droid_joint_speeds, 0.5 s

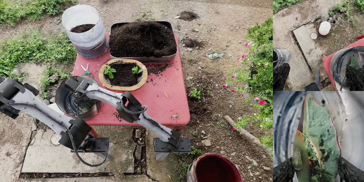R joints 64 149 139 -60 3 9, 260 289 47, 19 28 -94, 81 -59 -1, 66. L joints 61 73 95 -82 0 -1, 127 466 312, 24 44 -87, 88 -48 0, 94. Camera -164 -36 962, 47 1 -88, 0 -100 -1

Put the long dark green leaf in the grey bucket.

[0.00, 0.01, 0.01, -0.01, 0.00, 0.00, 0.34, 0.00, 0.00, 0.00, 0.00, 0.00, 0.00, 0.00]
